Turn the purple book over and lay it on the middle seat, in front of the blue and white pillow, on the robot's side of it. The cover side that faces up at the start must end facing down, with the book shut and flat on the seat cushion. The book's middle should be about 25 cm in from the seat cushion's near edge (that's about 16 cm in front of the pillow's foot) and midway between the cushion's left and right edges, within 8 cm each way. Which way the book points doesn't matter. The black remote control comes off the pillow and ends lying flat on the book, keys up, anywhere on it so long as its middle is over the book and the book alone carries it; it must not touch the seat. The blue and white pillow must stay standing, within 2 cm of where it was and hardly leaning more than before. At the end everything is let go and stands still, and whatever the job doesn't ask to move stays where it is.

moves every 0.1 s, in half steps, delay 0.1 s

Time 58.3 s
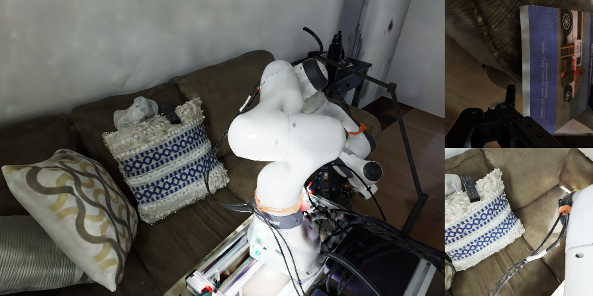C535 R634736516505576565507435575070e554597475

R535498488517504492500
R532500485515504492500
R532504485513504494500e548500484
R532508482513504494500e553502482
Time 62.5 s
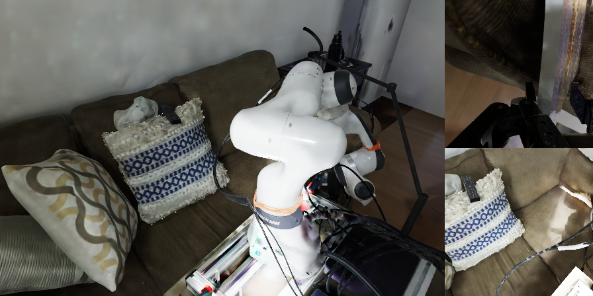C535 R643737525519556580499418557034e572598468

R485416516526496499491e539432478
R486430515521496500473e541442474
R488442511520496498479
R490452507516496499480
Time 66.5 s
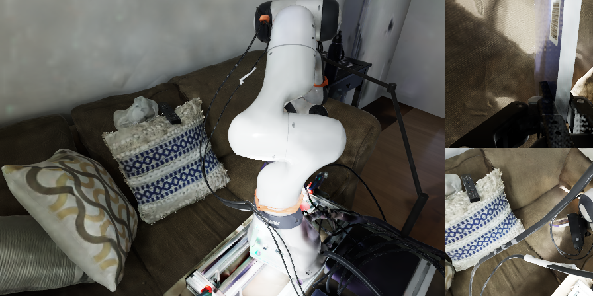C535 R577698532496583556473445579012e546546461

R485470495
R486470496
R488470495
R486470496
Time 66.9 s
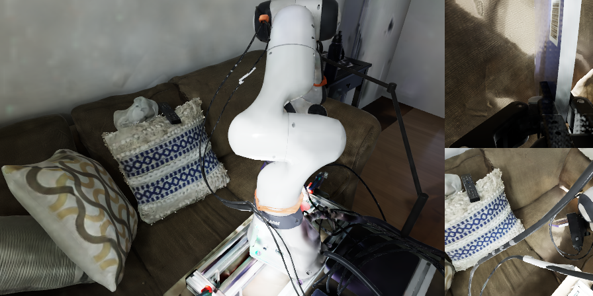C535 R577698532496583556473445579012e546545461

R489472497
R490480498
R493488498
R497498497
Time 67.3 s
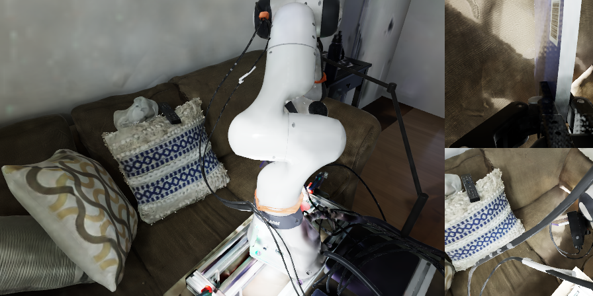C535 R575694531495582556473445579012e545543459

R499506499
R501508501
R503508503
R503506503
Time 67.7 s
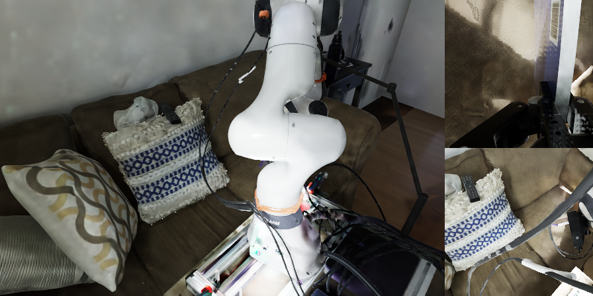C535 R575694531495583556473445579012e545542458

R503506503
R503506503
R503506503
R503506503
R501506504
R503504506
R503502506
R503502506
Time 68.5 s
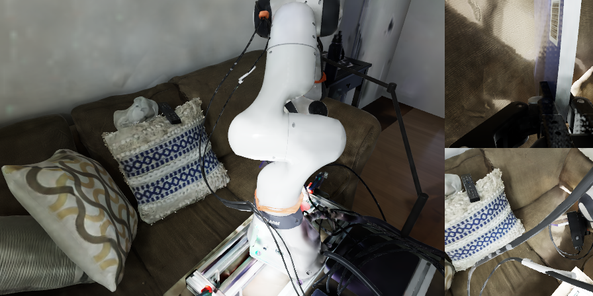C535 R575694531495583556473445579012e545542459

hold
hold
hold
hold
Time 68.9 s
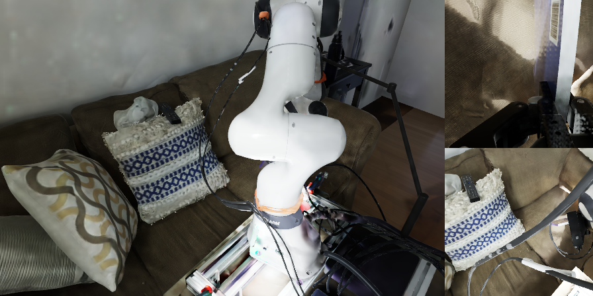C535 R575695531495583556473445579012e545542459

hold
R454488479489484497490
R410476460476468492490
R380470441468456488490
R369462429468448486490
R379460423473446484490
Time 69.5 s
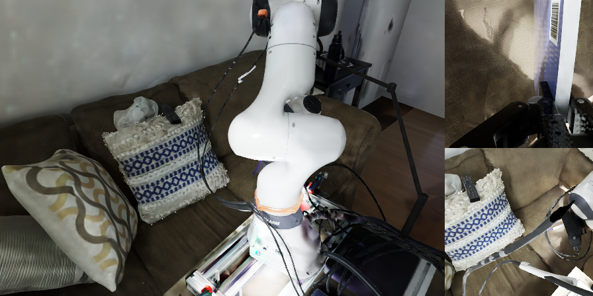C535 R565695528490589545459455579012e543541458

R398464414474444483490
R411470410475444485490
R418472409475442485490
R417474408477442483490e440452449
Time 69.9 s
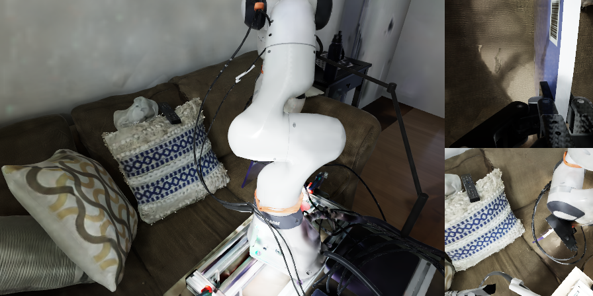C535 R548692519486595529433469568012e537536454

R416474406477442480490e429454445
R413476406481442479490
R411476408483442478490
R415478412487442477490
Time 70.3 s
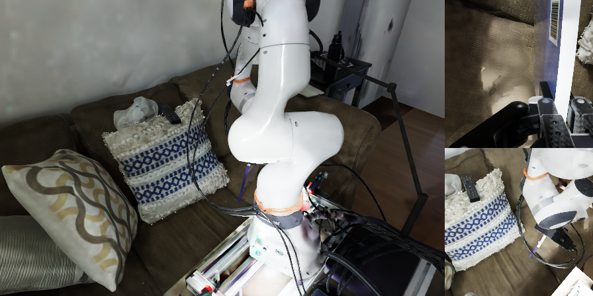C535 R535691510489598514413483546012e527532449

R421480415490440477490
R424482418494440476490
R425484422499440474490
R427486425504442475490
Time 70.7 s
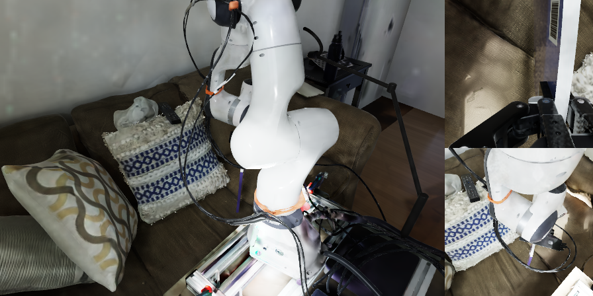C535 R521690501498600507401497517012e515530443

R429486430507442475490
R430488431507440475490
R434490436507440475490
R435492440508440474490
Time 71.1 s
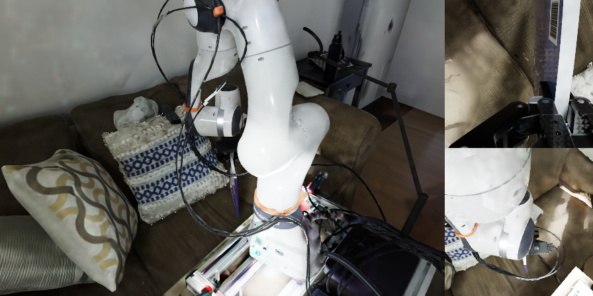C535 R507689493507599512401509486012e502529435

R438498443510442472490
R443504446511442471490
R448508448512442468490
R456518448512442465490
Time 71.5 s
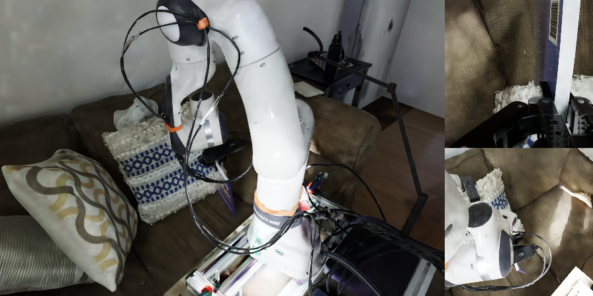C535 R493689486514597520412521457012e488531421

R462528451511444461490
R470542449512446457490
R476552452513448451490
R481564458513454451490
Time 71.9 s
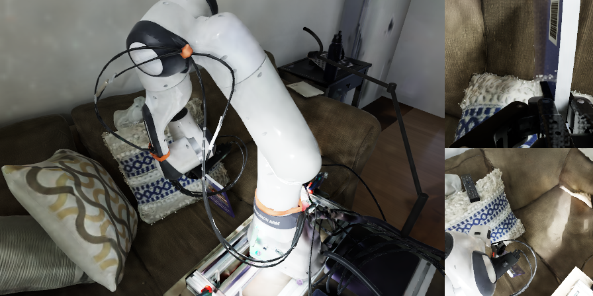C535 R482692476521593530433536435012e474539402

R488570465511460452490
R502568487510474464490
R514564504507486475490
R525552515504496483490
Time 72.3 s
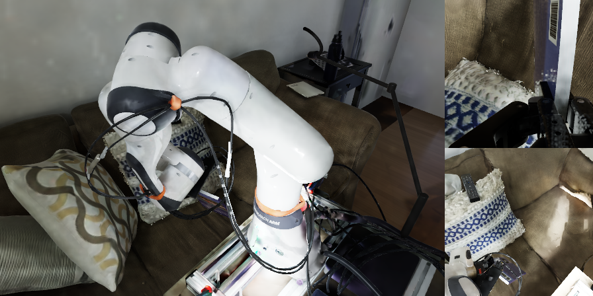C535 R475702467529587540455550426012e464554382

R529540517499502490490
R529524514497504494490
R526514508496506496490
R525506507496506496490
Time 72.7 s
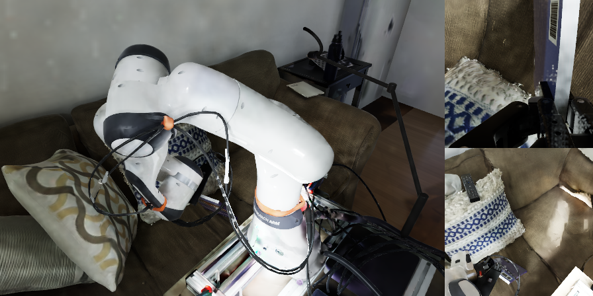C535 R476707469532585543459553426012e460562380

R524504503496504496490
R525504501496504496490
R525502501496504496490
R525502501496504496490
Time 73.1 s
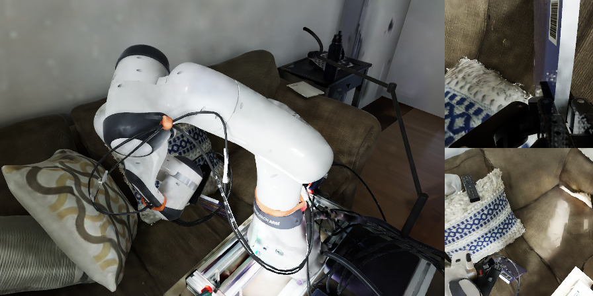C535 R476708469532585543458553426012e460562381

R521502500
R516502497
R510500496
R506500495
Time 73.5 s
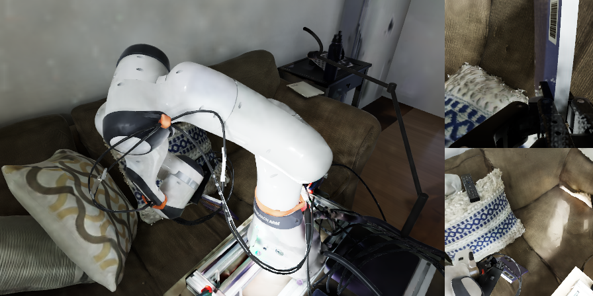C535 R478708470534585541458553426012e460562382

R503498495
R502498496
R499498496
R497498497
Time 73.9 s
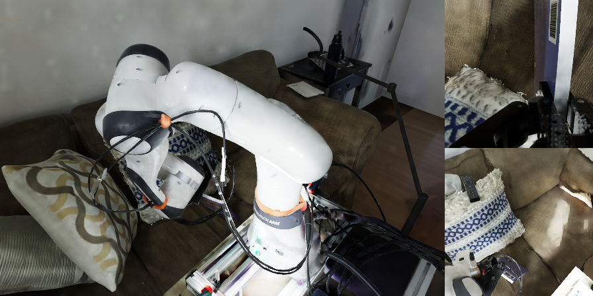C535 R479708470535585541458553426012e460562382

R497498497
R496498498
R496498498
R496498498
R496498498
R496498498
R496498498
R496498498
R496498498
R496498498
R497498497500500500514
R497500497500500500506
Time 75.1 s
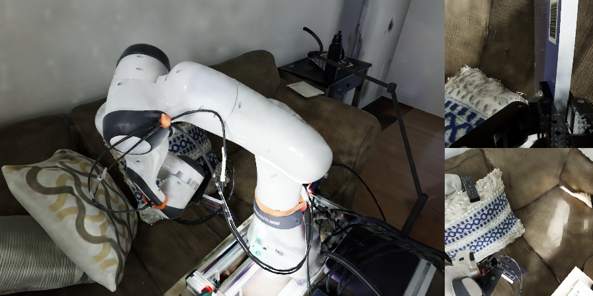C535 R479708469535585540458553426012e460562382

R492510485500500500509
R487520477
R482538465501500499508
R478552458503500500505
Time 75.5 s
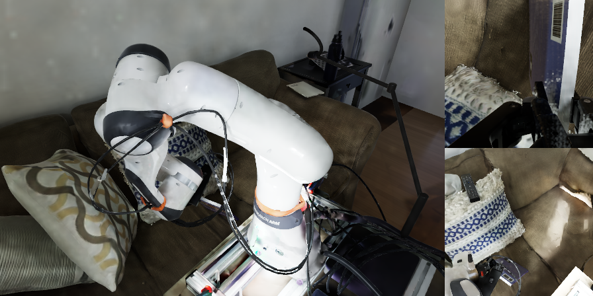C535 R477709467534585540459552425021e460562381

R477570456504502499511
R479582459507502499506
R485594468509502498513
R487602474509502498509
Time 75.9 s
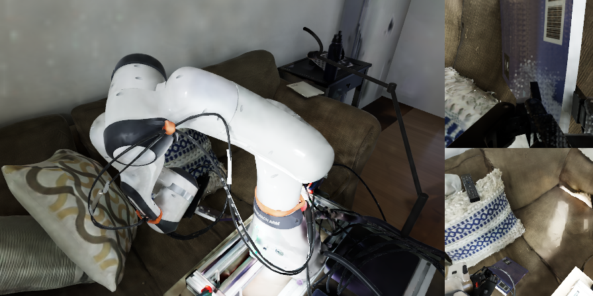C535 R472716457533586538459549424031e460566376

R495606483509504498515
R498610489509504498508
R503608497509504498515
R507604505509504498507
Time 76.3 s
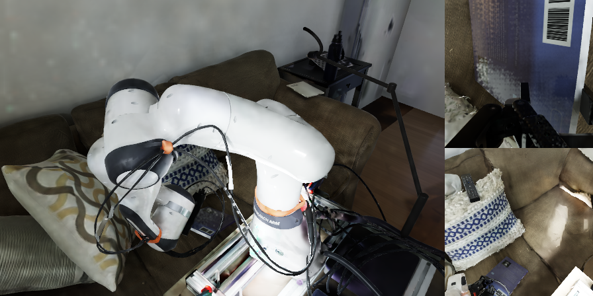C535 R469728450533586539459550424048e458576373

R512592511507504499511
R515582514506504497500
R516566518506504497506
R516554518504504499500
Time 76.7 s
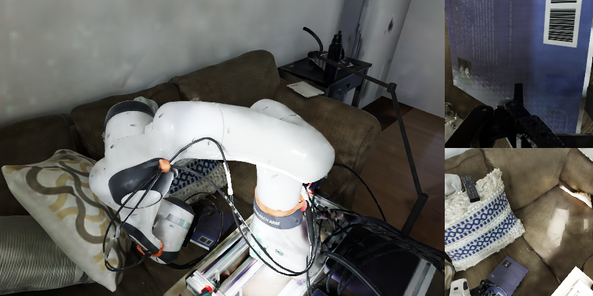C535 R469738449533586540459551424059e457586371

R514540512504504499500
R510532505504504499500
R506526497503506500500
R502522490504506499500
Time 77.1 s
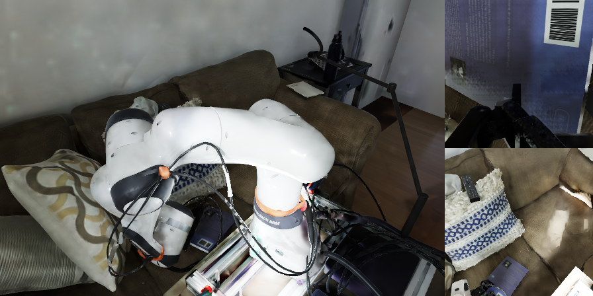C535 R468742449533585540460551424061e457590371

R501518486504504499500
R501514483504504499500
R502512487506504500500
R502500490507504499500
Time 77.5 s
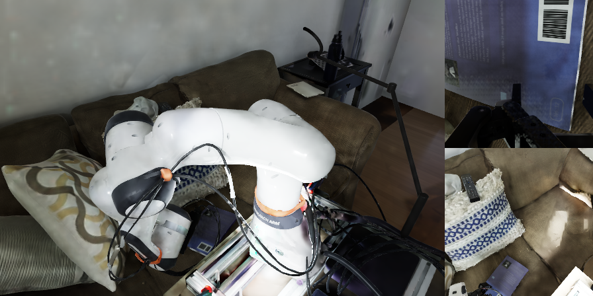C535 R466742445533586539459551424061e457589368

R502486490506504497500
R504488496504504499500
R508492500504504499500
R517496507504506499500
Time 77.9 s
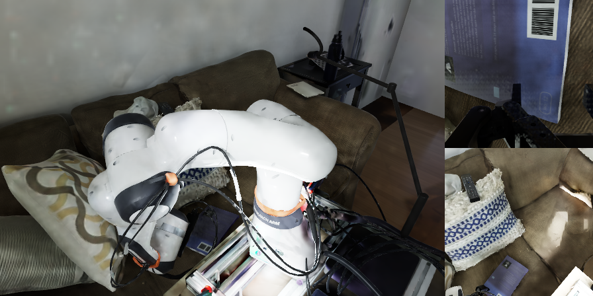C535 R464741442533586540460551424061e459589365

R521500511504506499500
R521500514504506499500
R521502511504506499500
R516502509
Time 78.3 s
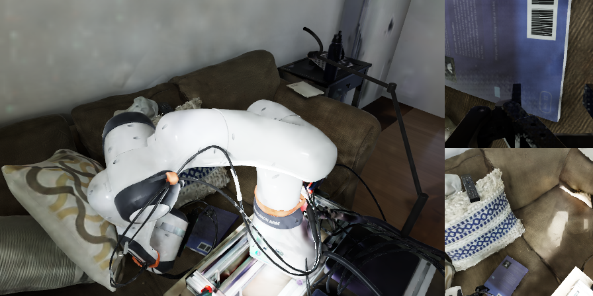C535 R464740442533585540459551425061e459588364

R511504509
R505506506
R503506506
R501506504
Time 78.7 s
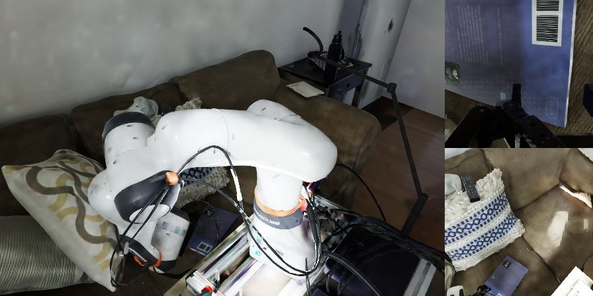C535 R466740443534585540457552426061e459588364

R498506504
R497506503
R496504501
R493504501
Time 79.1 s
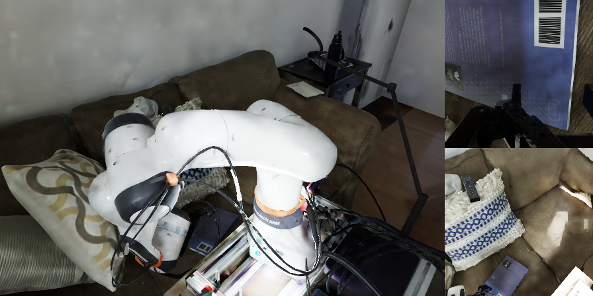C535 R467740443534585541458553426061e459589364

R494502500
R496502501
hold
hold
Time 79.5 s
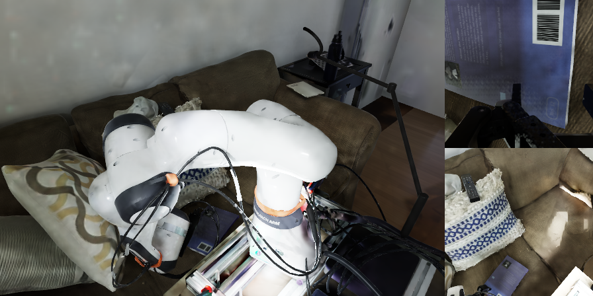C535 R466741443534585541458553426061e459588365

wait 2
R500444508496504504506
R499388517492510510506
R499334523486514515506
R502300517481516517500
R504286513476518521500
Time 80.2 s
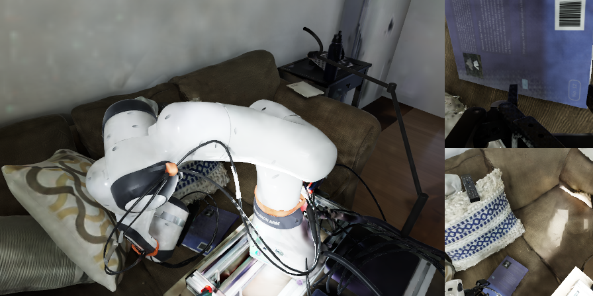C535 R464729449533585541453552429068e460579367

R509284510473518521500
R513294515471518521500
R512304519471516521500
R507318529471516521505
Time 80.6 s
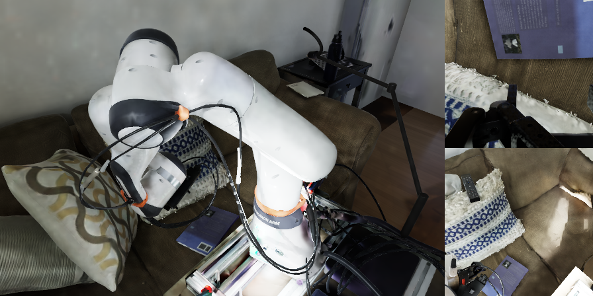C535 R462699460527590533441543431068e468551376

R502330536471514521505
R496346547471512521506
R490358558473512521500
R481370571473510521500
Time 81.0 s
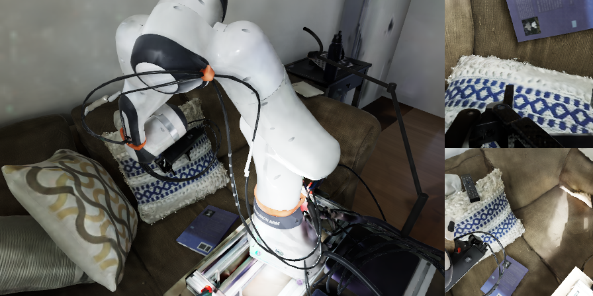C535 R463672473522595524431532435074e483531382

R469374585475510523500
R461382600478508523500
R454388614478508523500
R452404624479508522507
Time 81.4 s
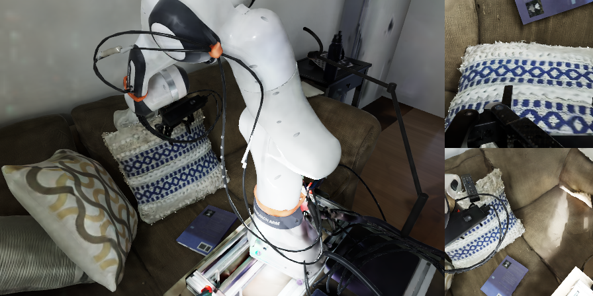C535 R461653489515598514424520439075e492523391

R449416629479508522507e489510596
R443436632482508522507
R438452631482508522500
R433474635485506519500
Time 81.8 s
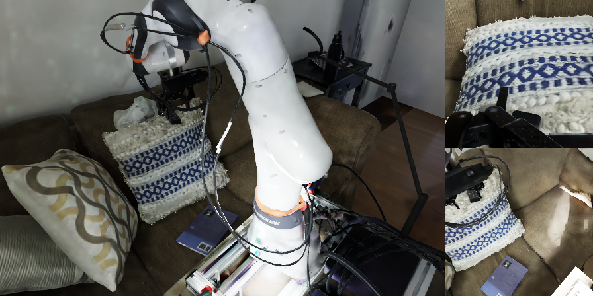C535 R457640510506600506417509444083e492524405

R433492641485504516500
R431506645486504515505
R430516649487504512505
R440518607490500509500
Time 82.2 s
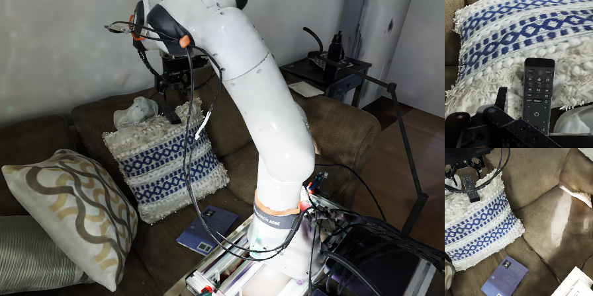C535 R452635531497600500413498450086e486532420

R450520564494496505500
R456516526496494504500
R457508503497492505500
R459500496497494508500
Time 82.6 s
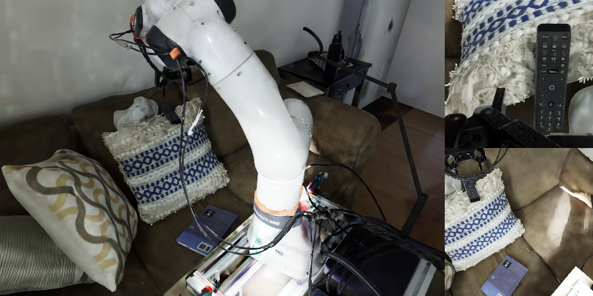C535 R450638542498600498412497452088e481542431

R466498495497494508500
R476498497498496507500
R489500499
R496504501
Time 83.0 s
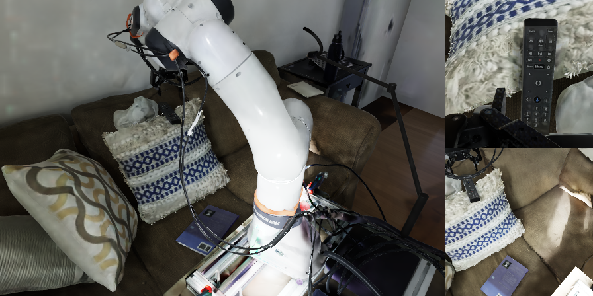C535 R445637542495600497413494451088e480543431

hold
hold
hold
hold
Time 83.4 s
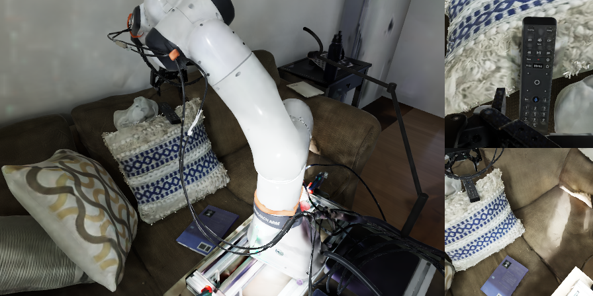C535 R445638542494600496414493450088e480543432

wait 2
R506526492500502503490
R512554486500504506490
R517580482500506508482
R521596484502506509491
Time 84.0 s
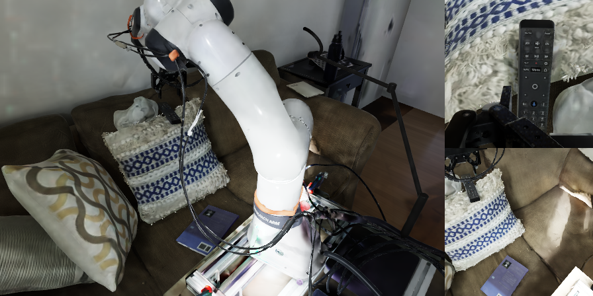C535 R445641541492600495414491451078e480544432

R519588488504506507489
R513572491505504506500
R507556493505502503500
R503546497505502503500
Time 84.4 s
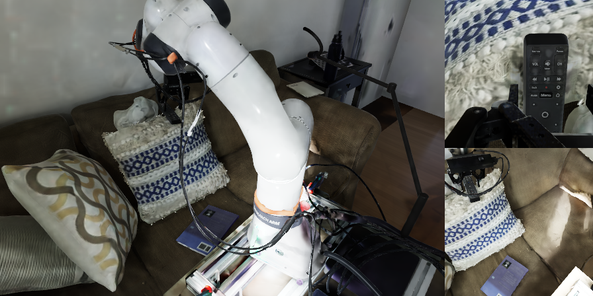C535 R447654538489599494413488453066e478546433

R501544499505502503500
R501544501507502502500
R505532503506500500488
R505520503506500500488
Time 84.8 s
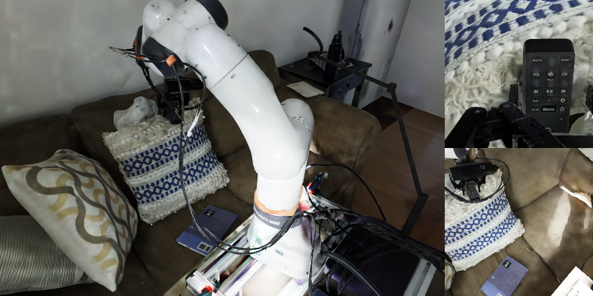C535 R446660538488599494413487453065e477548433

R507510505506500500490
R505502506
R507502505
R504502504
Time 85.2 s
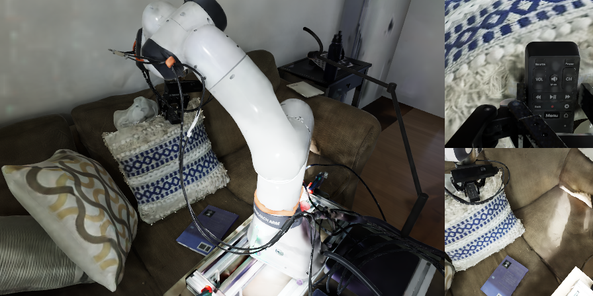C535 R446661538489599494413487453054e477549434

R506502500
R503502497
R503500495
R500496494
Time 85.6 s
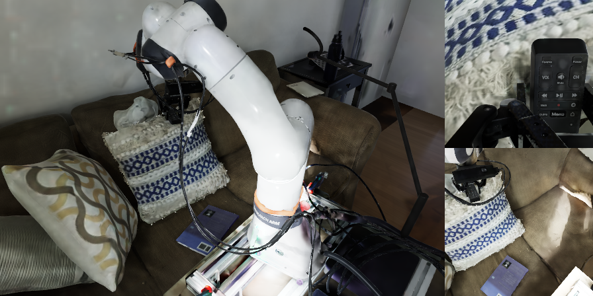C535 R447662539489599497413488453054e477549434

R496494493499500501460
R492494491499500501460
R493494493499500501460
R496498493500500500460
